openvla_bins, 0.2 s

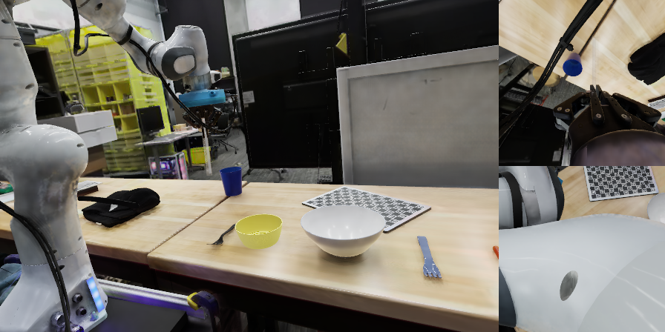R -152 -114 1086, 6 82 58, -99 14 -9, 9. Camera 371, -13 -96 -23

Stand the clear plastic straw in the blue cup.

143 109 151 152 124 130 0
